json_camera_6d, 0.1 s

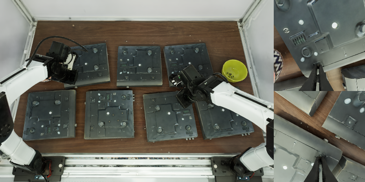R 199 31 860, -14 17 98, 81 -55 21, 4. L -296 -56 893, 6 14 99, 97 23 -9, 4. Camera 861, 0 -36 -93
{"right": {"position": [0.199, 0.031, 0.860], "rotation": [-0.574, -0.817, 0.057, 0.806, -0.552, 0.213], "gripper": 0.004}, "left": {"position": [-0.296, -0.056, 0.893], "rotation": [0.239, -0.963, 0.120, 0.969, 0.230, -0.089], "gripper": 0.004}}

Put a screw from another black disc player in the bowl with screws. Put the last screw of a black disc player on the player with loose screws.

{"right": {"position": [0.200, 0.021, 0.830], "rotation": [-0.574, -0.817, 0.059, 0.806, -0.551, 0.214], "gripper": 0.000}, "left": {"position": [-0.296, -0.067, 0.863], "rotation": [0.247, -0.961, 0.121, 0.967, 0.237, -0.094], "gripper": 0.000}}
